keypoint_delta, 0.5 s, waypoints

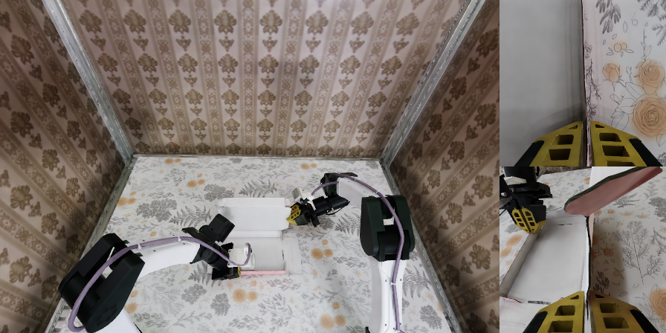R 133 764 463, -90 41 -16, -11 13 98, 2. L -39 829 310, 49 87 -3, -1 -3 -100, 1. Camera 856, 0 74 67, 100 0 0

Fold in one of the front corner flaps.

R502501484500493489500495479 L500500499499500499501500489
